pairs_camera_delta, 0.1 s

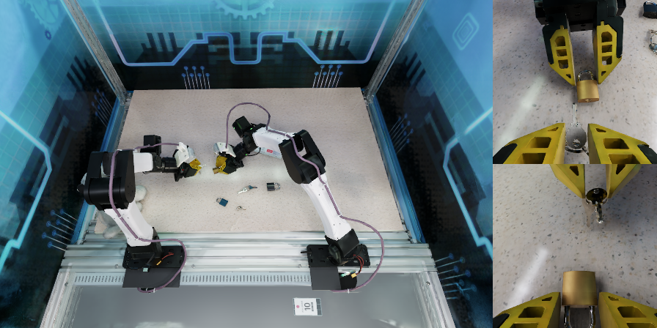R -104 16 1069, -76 58 30, -35 -75 57, 23. L -185 9 1032, 83 3 56, 30 81 -50, 14. Camera 946, -1 -51 -86

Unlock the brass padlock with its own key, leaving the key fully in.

R: position x=-11 y=-25 z=-27 rotation rx=+3.6 ry=-3.2 rz=+1.4 grip=-23 | L: position x=+2 y=+1 z=-1 rotation rx=+0.5 ry=+0.8 rz=+0.2 grip=-14
